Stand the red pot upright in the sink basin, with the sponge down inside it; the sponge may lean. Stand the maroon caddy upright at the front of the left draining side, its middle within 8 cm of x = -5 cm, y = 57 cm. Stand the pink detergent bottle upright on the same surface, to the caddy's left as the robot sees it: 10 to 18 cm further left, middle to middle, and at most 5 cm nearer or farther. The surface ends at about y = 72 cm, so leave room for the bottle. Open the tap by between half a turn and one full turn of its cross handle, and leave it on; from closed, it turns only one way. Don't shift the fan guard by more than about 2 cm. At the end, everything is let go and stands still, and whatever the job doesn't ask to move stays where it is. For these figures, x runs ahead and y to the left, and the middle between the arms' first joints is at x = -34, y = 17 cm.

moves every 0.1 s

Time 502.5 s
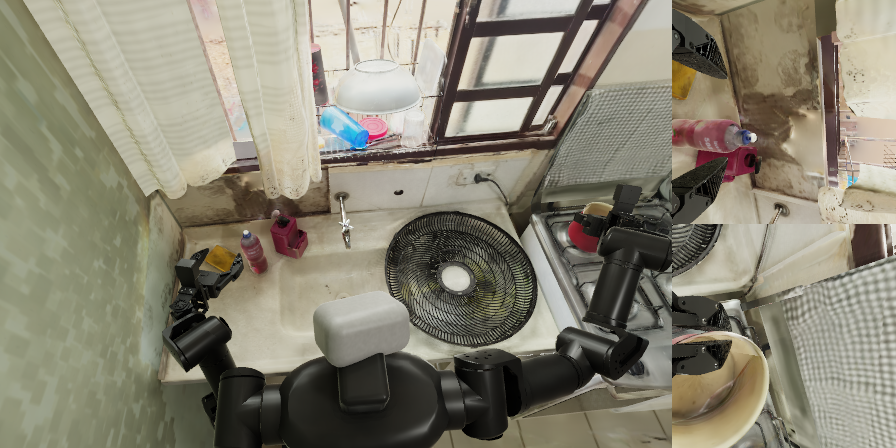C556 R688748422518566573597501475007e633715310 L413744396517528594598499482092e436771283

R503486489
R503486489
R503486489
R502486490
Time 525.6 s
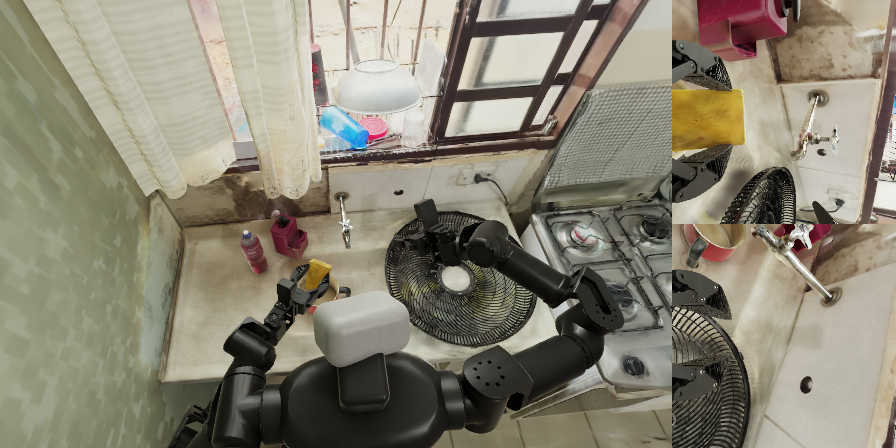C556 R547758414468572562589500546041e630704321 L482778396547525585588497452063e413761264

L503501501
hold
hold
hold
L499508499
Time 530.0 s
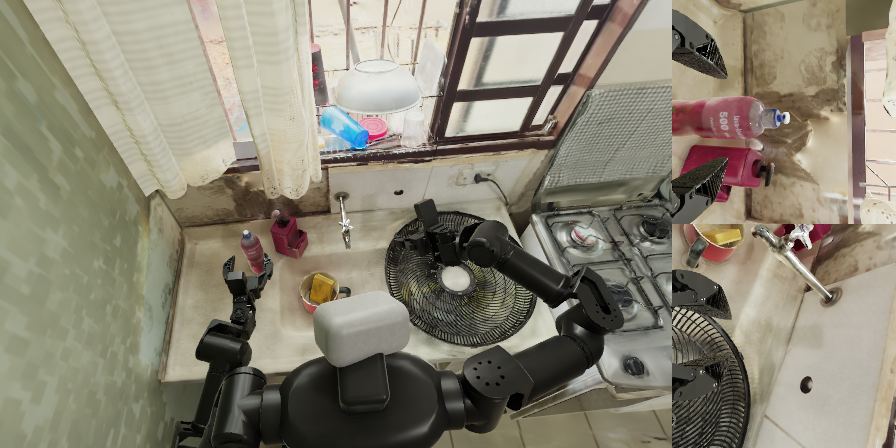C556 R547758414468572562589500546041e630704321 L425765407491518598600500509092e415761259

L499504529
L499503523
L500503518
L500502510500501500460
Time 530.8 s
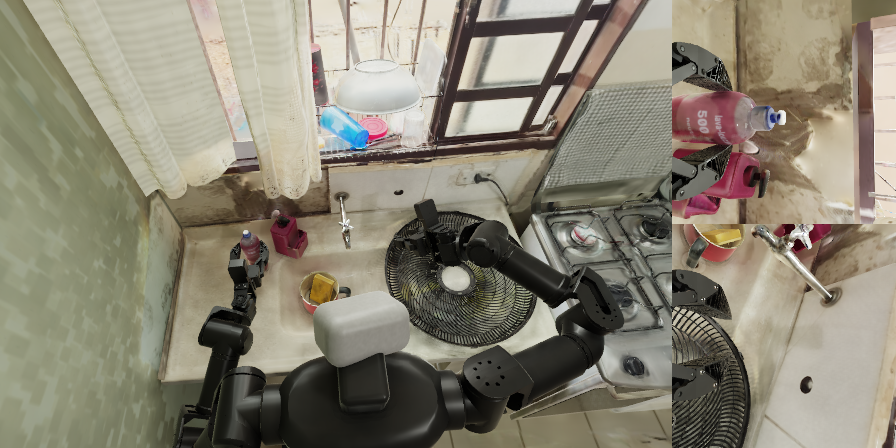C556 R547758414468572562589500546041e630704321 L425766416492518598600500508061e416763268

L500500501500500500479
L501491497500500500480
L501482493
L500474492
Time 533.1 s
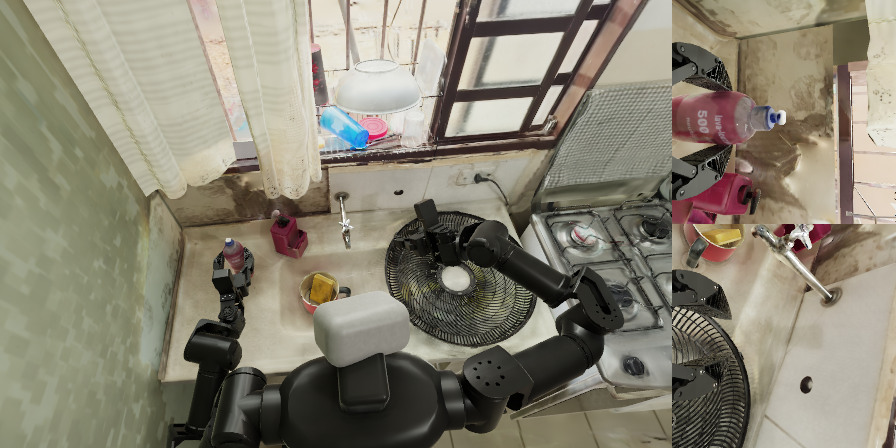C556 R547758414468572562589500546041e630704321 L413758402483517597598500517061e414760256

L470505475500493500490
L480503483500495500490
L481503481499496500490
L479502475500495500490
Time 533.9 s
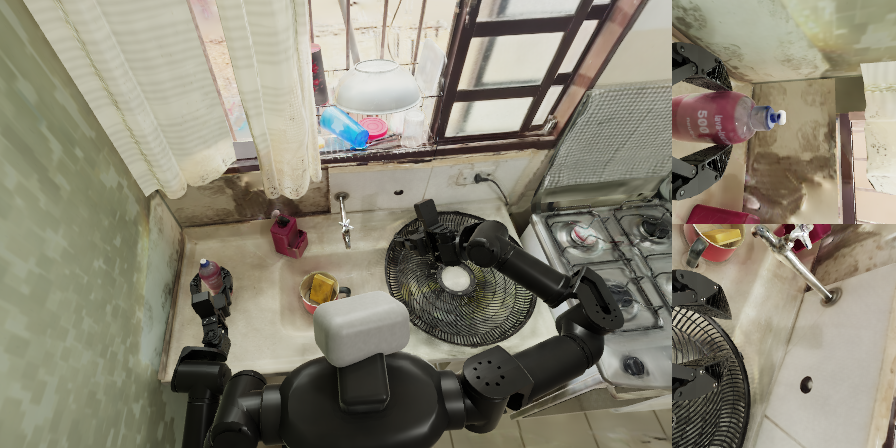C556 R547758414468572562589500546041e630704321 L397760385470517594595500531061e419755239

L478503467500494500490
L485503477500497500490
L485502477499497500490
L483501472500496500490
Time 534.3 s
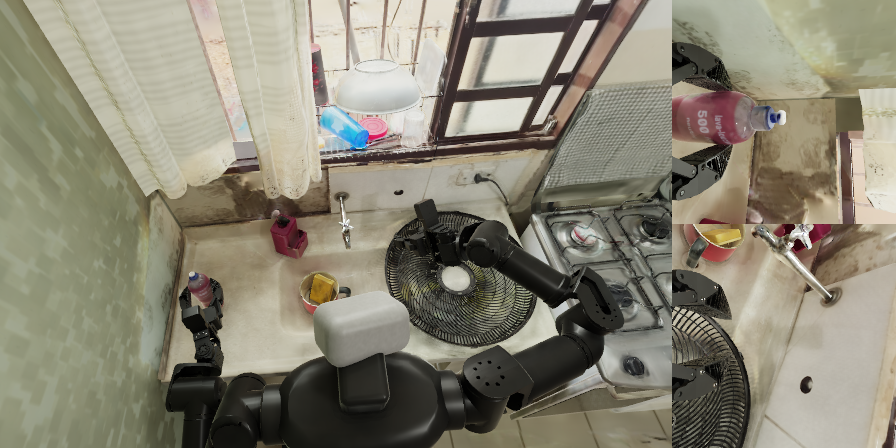C556 R547758414468572562589500546041e630704321 L391760375465517592594500535061e423750230

L479502466500494500490
L486503476499496500490e502482480
L486505477499497500490e498479481
L484507474499497500490
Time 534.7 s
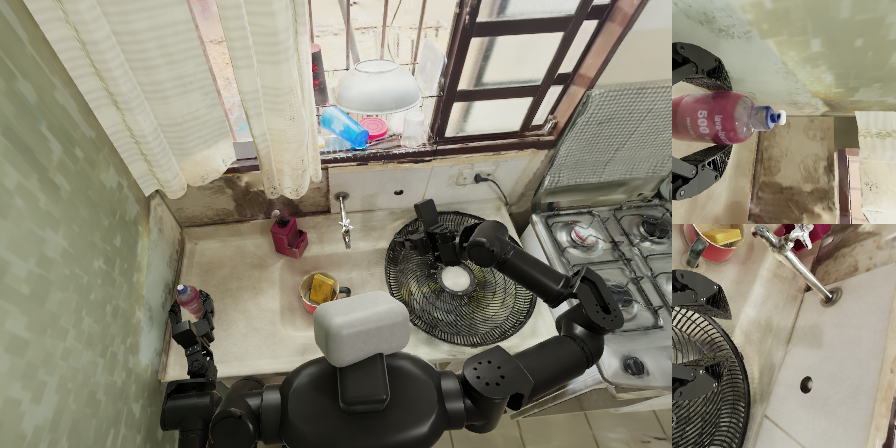C556 R547758414468572562589500546041e630704321 L385760365460517590592500540061e426744222

L484511474499496500490
L487512480499497500490
L489513484e495484490
L492513489e489484493
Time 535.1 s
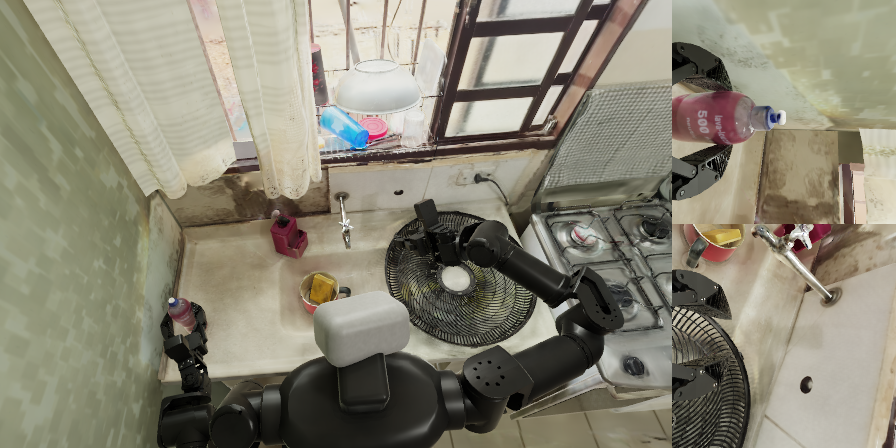C556 R547758414468572562589500546041e630704321 L380763357457516589590500543061e428739217

L497513494
L500508498499500499524
L500503499500500500524
L500502499500500500521e492494499
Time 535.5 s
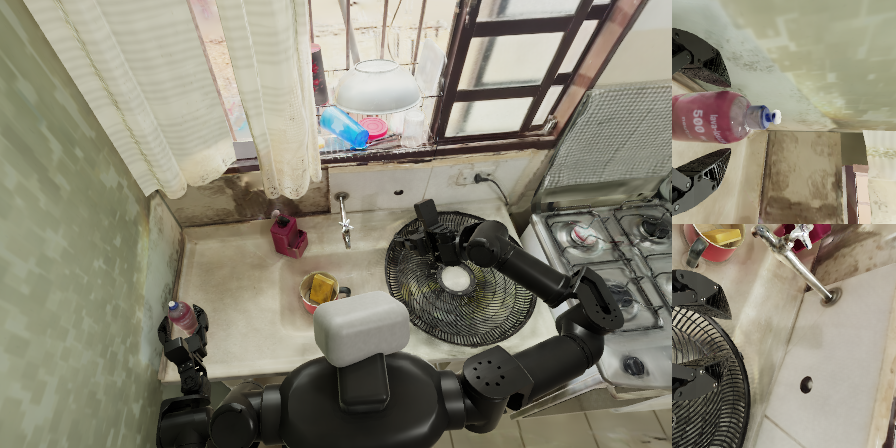C556 R547758414468572562589500546041e630704321 L379764357457516589590500543078e427737216

L500504499499500499509e492494499
L505501489
L509493480
L514479467
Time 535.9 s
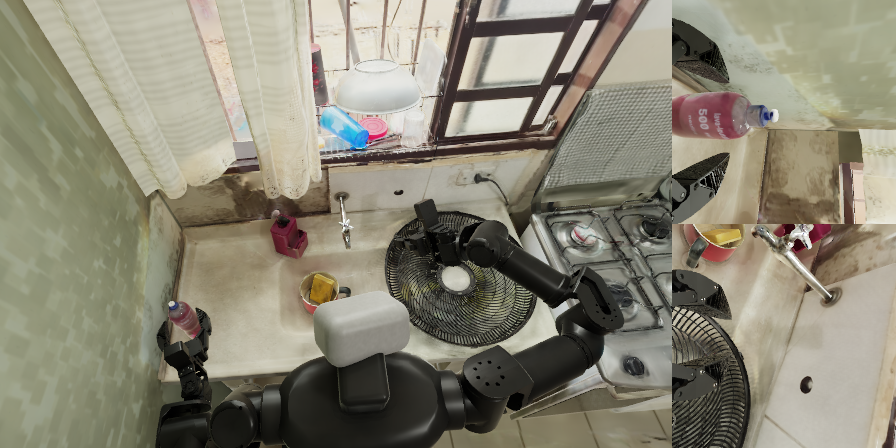C556 R547758414468572562589500546041e630704321 L381763354458517589590500543084e427733213

L519472458e516438468
L520470452499499500508e518423469
L522473452498500500508
L517480461497499500507
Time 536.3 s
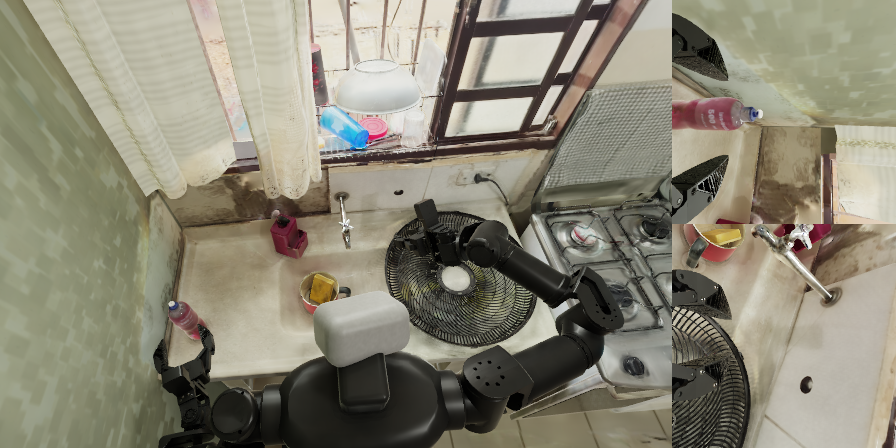C556 R547758414468572562589500546041e630704321 L390748335458516589590500543090e438706202

L511485470e514442495
L506494484e498463500
L503504493
L500504498
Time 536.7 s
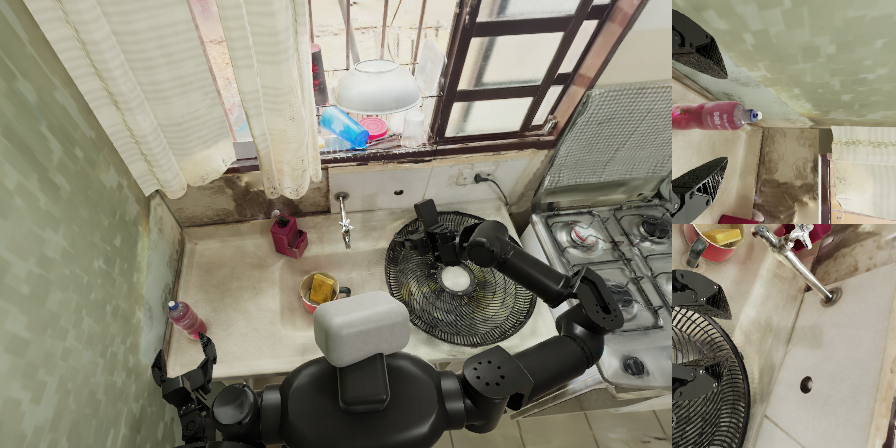C556 R547758414468572562589500546041e630704321 L393745330457517589590501544092e441693200

L499503499
L499502499
L499502499
hold
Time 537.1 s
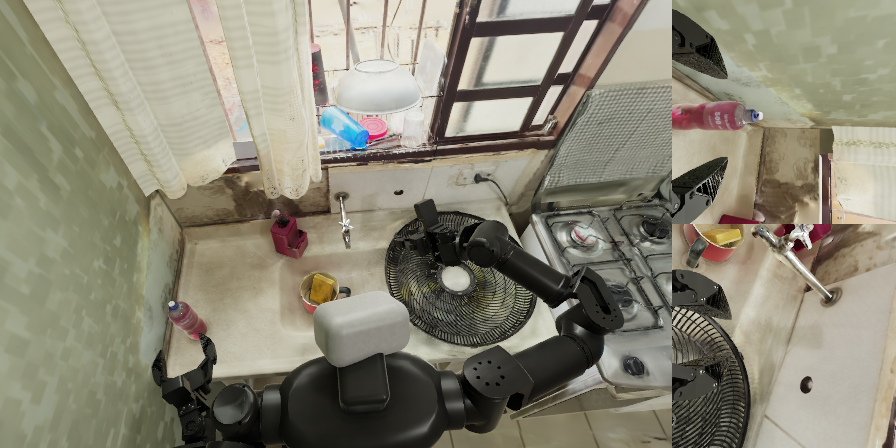C556 R547758414468572562589500546041e630704321 L393745330457517589590501544092e441693200

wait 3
L501502501501501499500e499502500
L503507505501502498500e497510500
L507515511501504497500e493521501
L512521519502506495500e490533502
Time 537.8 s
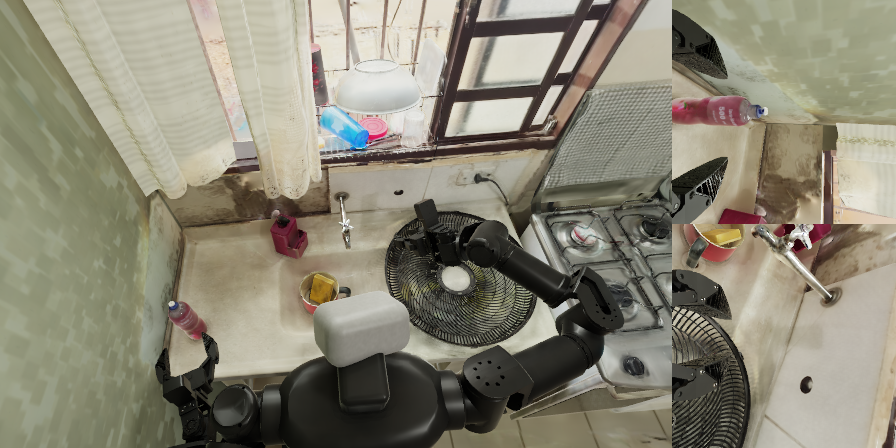C556 R547758414468572562589500546041e630704321 L394750332461518590591497541092e439699201

L518526526503508494500e486543506
L523528534503510494500e483550510
L528531542503512494500e481556516
L533529549503514494500e479560523
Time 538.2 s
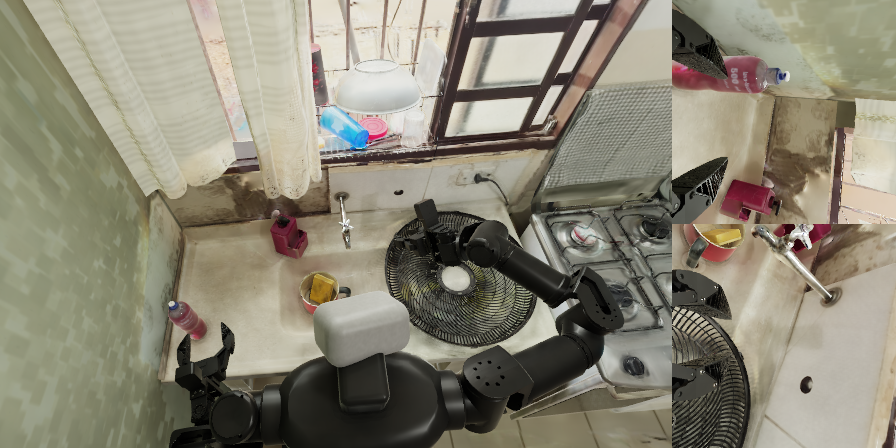C556 R547758414468572562589500546041e630704321 L404762346476518595596488527092e432718206

L538527554503516495500e477560531
L542522559504518496500e476559538
L544518562503519498500e475556546
L544513562503519500500e475550552
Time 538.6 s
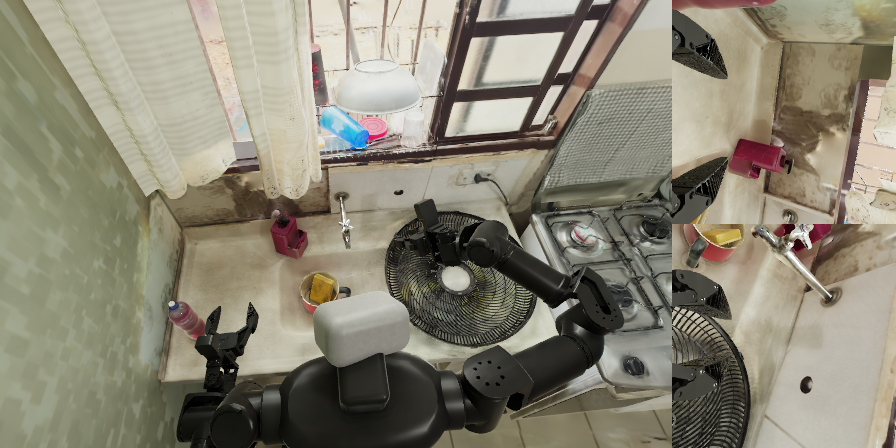C556 R547758414468572562589500546041e630704321 L421772369501516599599483501092e422740221

L541508561503518502500e475543556
L538505559501518504500e476536558
L533500556501517505500e477528559
L526495551501515506500e479520557
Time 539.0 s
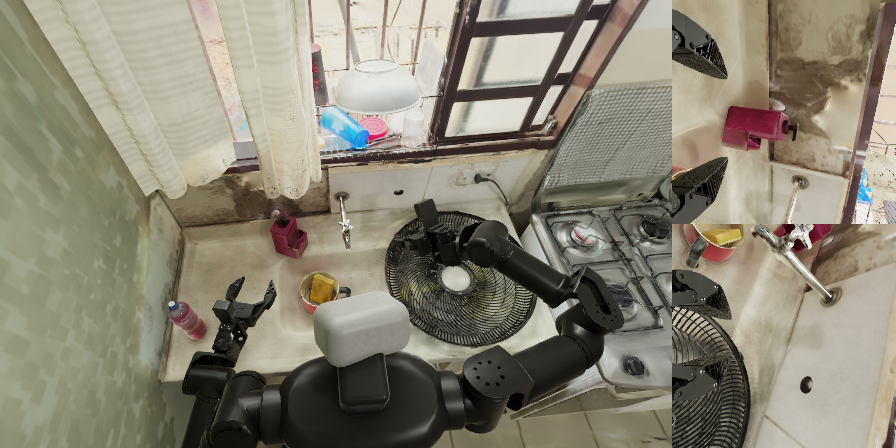C556 R547758414468572562589500546041e630704321 L435775391524516596597488477092e413753243

L520496546500513507500e480512553
L513493541500510507500e482507548
L508493534500508507500e485502541
L505493527500507506500e489500533
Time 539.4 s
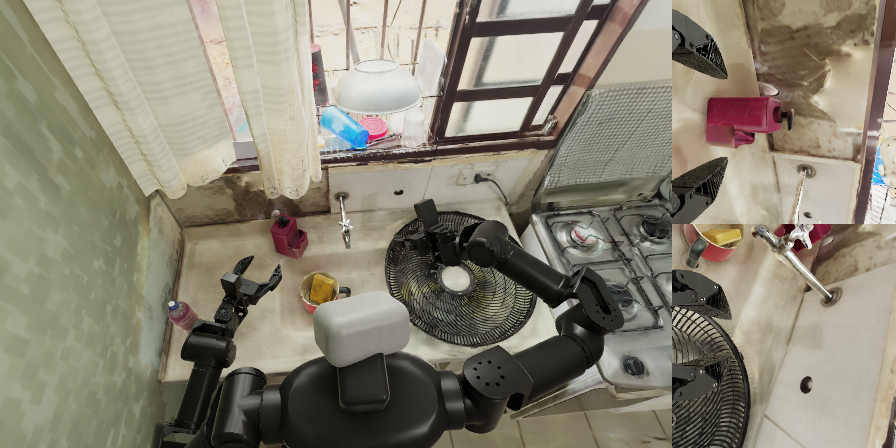C556 R547758414468572562589500546041e630704321 L440773406536520591593497464092e407756260

L502494520500505505500e492499524
L500496512500502503500e495499514
L501498505e498499506
hold
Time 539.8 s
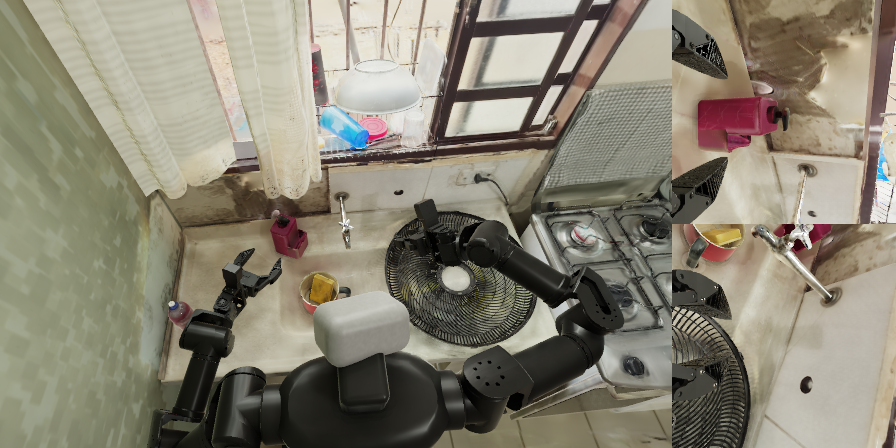C556 R547758414468572562589500546041e630704321 L440772410538521590592500461092e405756266

hold
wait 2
L504501511
L508504523
L512505531
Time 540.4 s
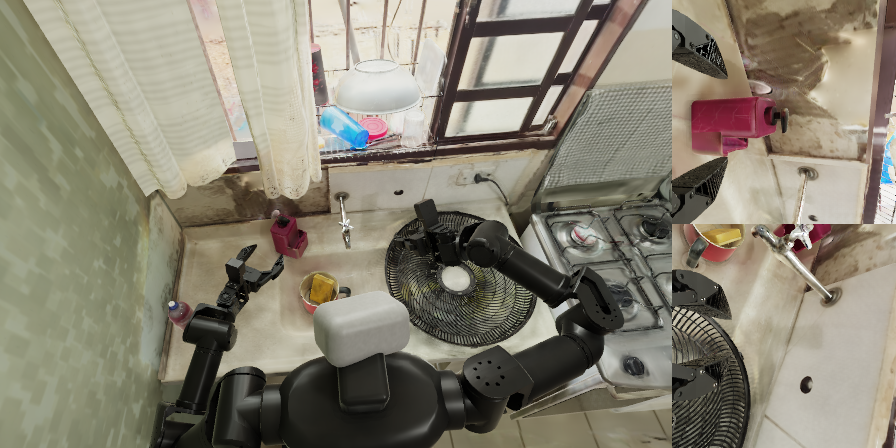C556 R547758414468572562589500546041e630704321 L442773416538521590592500461092e406757272

L514506534
L513504529
L514504529
L515506532
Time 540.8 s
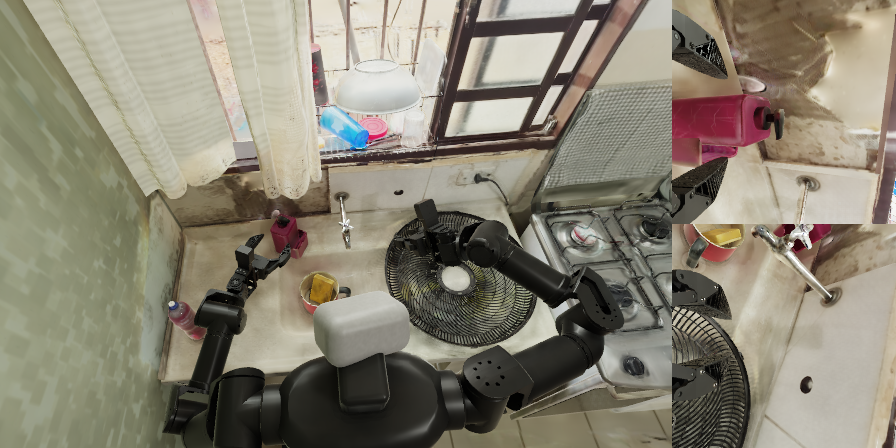C556 R547758414468572562589500546041e630704321 L446776428537522590592500462092e410760283

L513505525
L510503518
L508503517
L507501511501501499460
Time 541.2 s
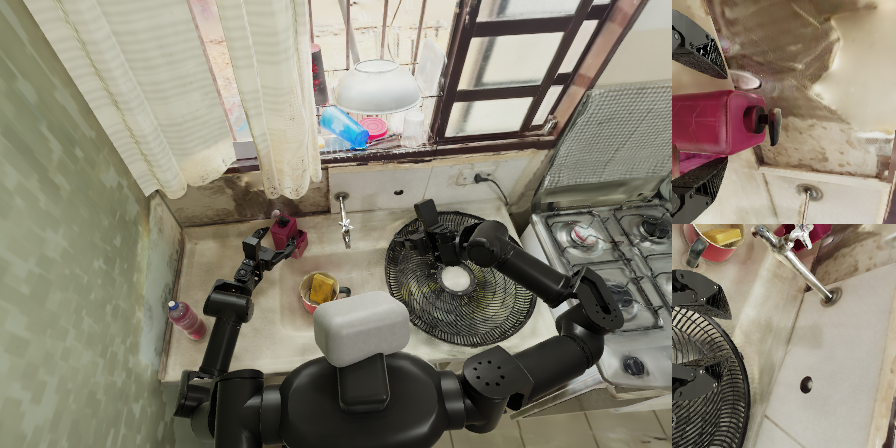C556 R547758414468572562589500546041e630704321 L450778435538521590592500462090e414761291

L505500504501501499460
L501500501500500500460
L501500500500500500470
L502500500500500500472
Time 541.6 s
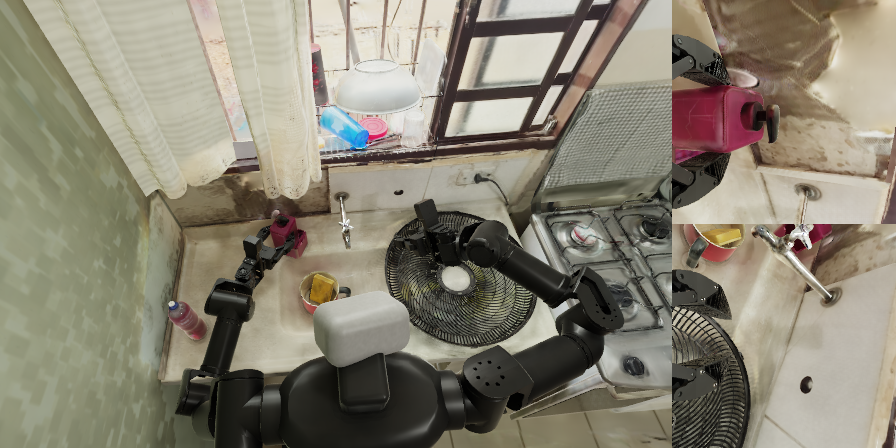C556 R547758414468572562589500546041e630704321 L450778436538521590592500461069e414761292

L501500500500500500472
L501490497500500500472
L502481494
L500473493
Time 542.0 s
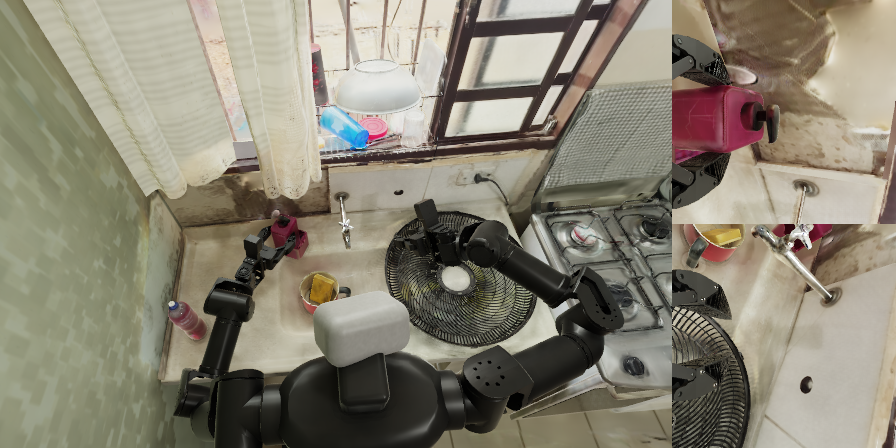C556 R547758414468572562589500546041e630704321 L451775434538522590592499461069e413760291

L498470493
L498480496
L499490499
L499497500
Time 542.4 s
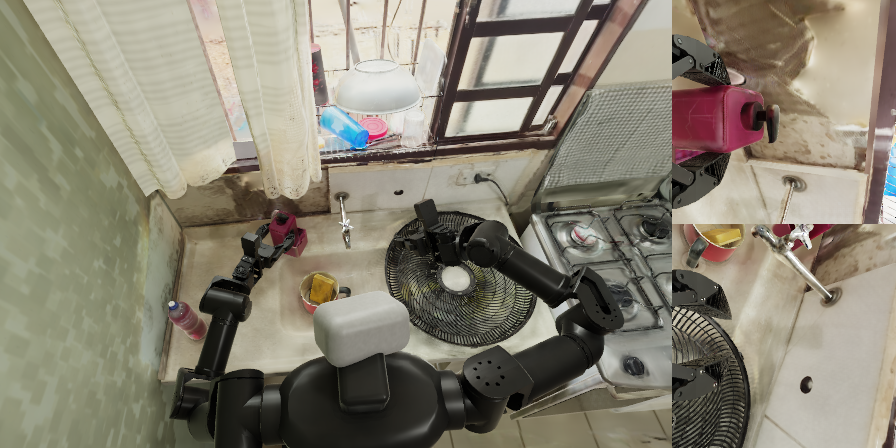C556 R547758414468572562589500546041e630704321 L451769433538522590592500461069e412760290

L499497500
L499496501
L499496501
L499497501
L499498501
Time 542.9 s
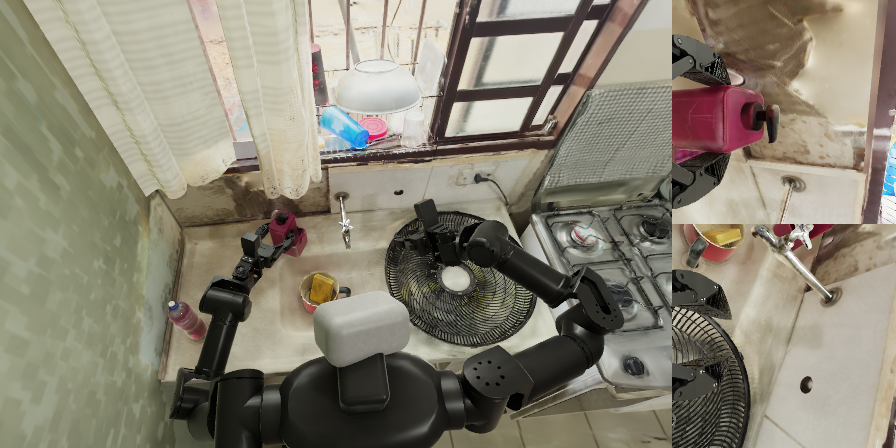C556 R547758414468572562589500546041e630704321 L451769433538521590592500461069e411760290

hold
hold
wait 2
L497501494
L494501489500498500490
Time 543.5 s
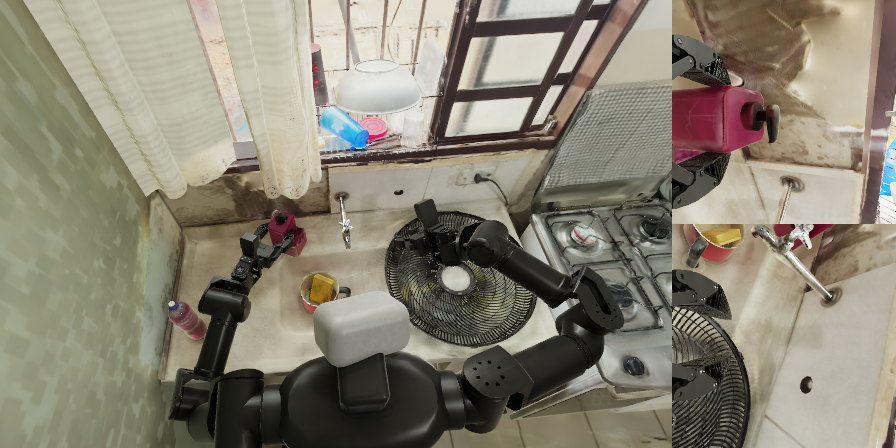C556 R547758414468572562589500546041e630704321 L450768432537521590592500462069e411760288

L489503478500495500490
L486504470499494500490
L489504476499496500490
L488503476500496500490
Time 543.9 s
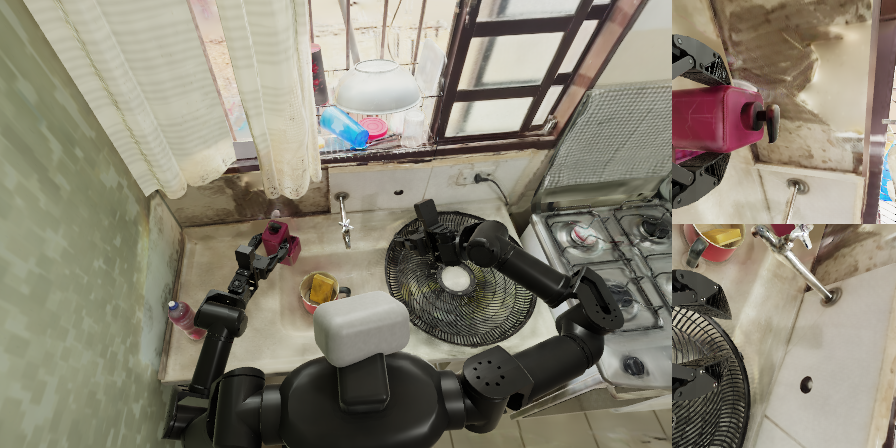C556 R547758414468572562589500546041e630704321 L445769423531521593595500468069e410760278

L485503471500495500490
L483506465499494500490
L490504478500496500490
L490503478500496500490
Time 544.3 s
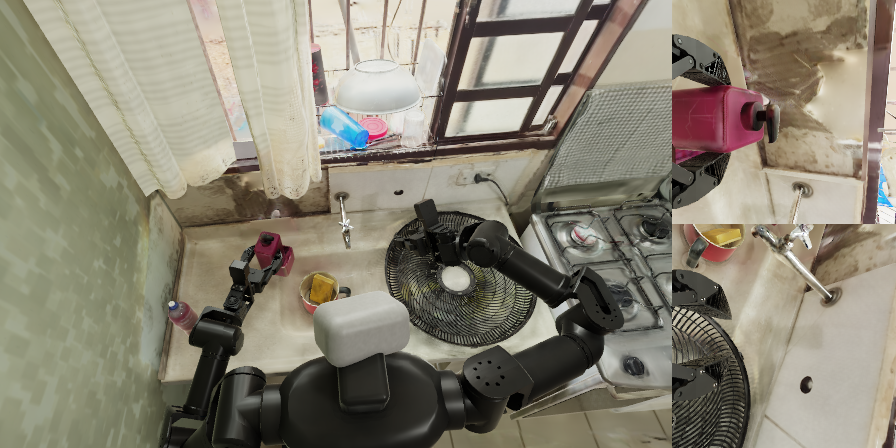C556 R547758414468572562589500546041e630704321 L439770412524521595597500475069e409759266

L486502472500495500490
L483504466500494500490
L491503478499496500490
L491503478499495500490
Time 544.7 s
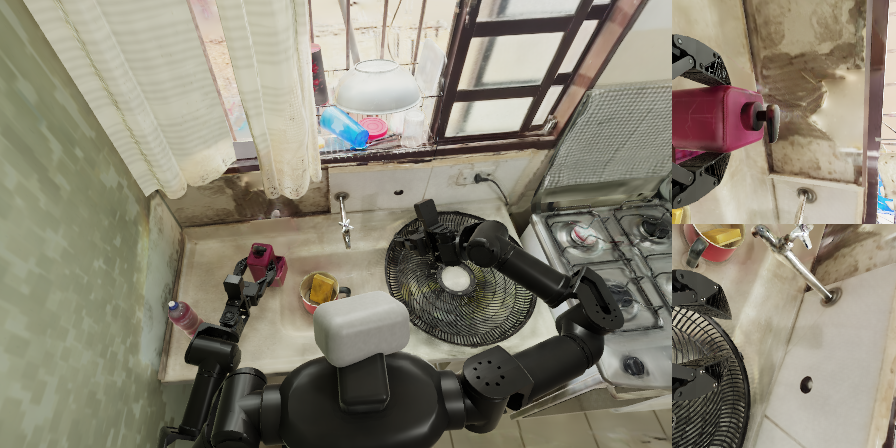C556 R547758414468572562589500546041e630704321 L434771403519521596598500481069e410757256

L487500472500494500490
L484504465500494500490
L490503478500496500490
L490503478499496499490
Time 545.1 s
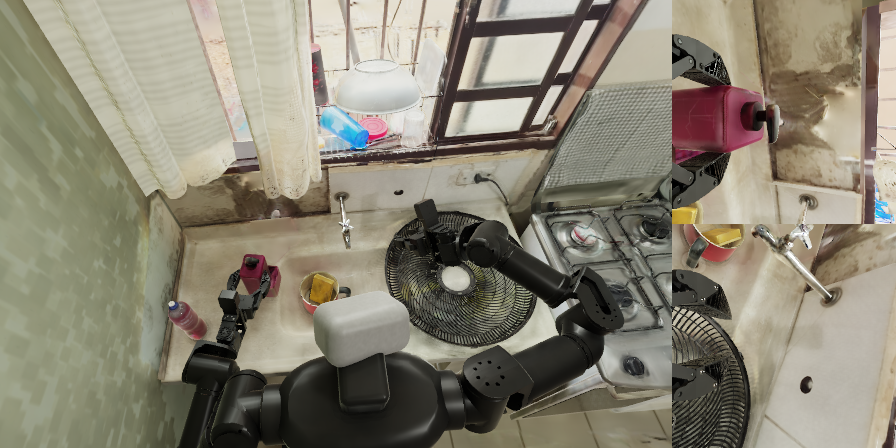C556 R547758414468572562589500546041e630704321 L429771392511521597599500489069e413753243

L487501472500494500490
L483502465499493500490
L490503477499496499490
L489502478500496500490
